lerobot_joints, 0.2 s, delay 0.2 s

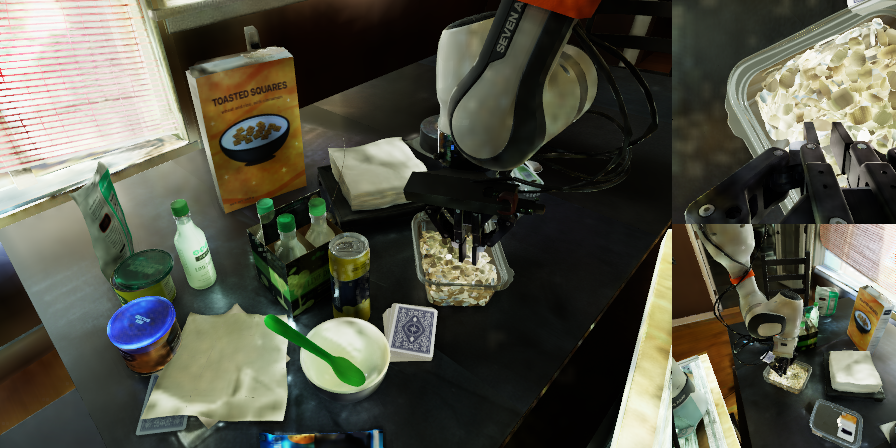R joints 11 14 -15 -156 9 162 73, 360 -38 64, -12 1 -99, 99 10 -12, 16. Camera 206 496 533, 49 -63 -60, -81 -58 -5
{"j1.pos": 11.5, "j2.pos": 14.4, "j3.pos": -15.0, "j4.pos": -155.7, "j5.pos": 9.2, "j6.pos": 161.8, "j7.pos": 72.9, "grip.pos": 18}

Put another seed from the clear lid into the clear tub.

{"j1.pos": 11.3, "j2.pos": 13.4, "j3.pos": -14.8, "j4.pos": -156.2, "j5.pos": 9.3, "j6.pos": 161.6, "j7.pos": 72.6, "grip.pos": 0}
